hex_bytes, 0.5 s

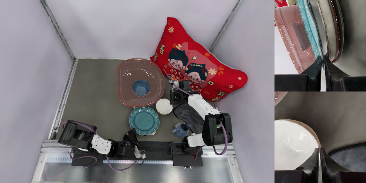R 258 907 437, -28 87 41, 93 15 32, 4. L -3 921 242, 61 41 68, -29 91 -28, 5. Camera 977, 2 87 50, 100 -2 0

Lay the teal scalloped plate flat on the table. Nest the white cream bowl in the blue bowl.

7FF83866B8117F9806FFF84772A741A5D7E17FDFFF
